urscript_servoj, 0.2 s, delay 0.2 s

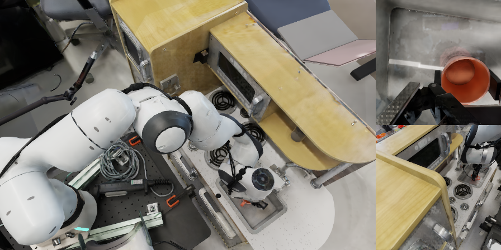R joints 7 75 -27 -90 68 151 104, 573 -226 -36, 10 2 -100, 21 -98 0, 58. Camera 231 -318 1149, 23 38 -90, 86 -51 0
servoj([0.1154, 1.3059, -0.4714, -1.5791, 1.1864, 2.6337, 1.8166])
rq_move(86)

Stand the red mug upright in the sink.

servoj([0.1137, 1.3073, -0.4703, -1.5775, 1.1895, 2.6346, 1.7992])
rq_move(27)
